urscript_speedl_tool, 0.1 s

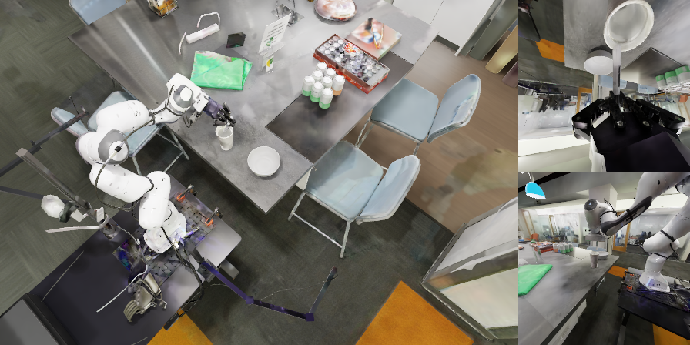R -125 1316 937, 74 62 -25, 32 0 95, 16. Camera 1578, 0 89 45, 100 0 0

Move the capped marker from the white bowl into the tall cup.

speedl(in_tool([0.043, 0.013, -0.099, 0.18, -0.47, 0.08]), a=5)
rq_move(255)
